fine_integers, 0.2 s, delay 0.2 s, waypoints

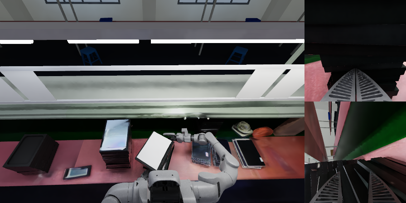R 498 -95 228, 25 90 -37, -16 -33 -93, 68. L 232 62 146, 83 -44 -35, -47 -89 0, 0. Camera -83 55 1399, 66 -2 -75, -2 -100 1
49804,-9452,22808,-19188,3289,-1312,6755,23171,6207,14638,23073,-5667,16012,0

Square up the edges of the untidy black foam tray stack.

50196,-9768,22616,-19252,3371,-1376,6774,18992,4455,18264,22987,-5715,16145,0
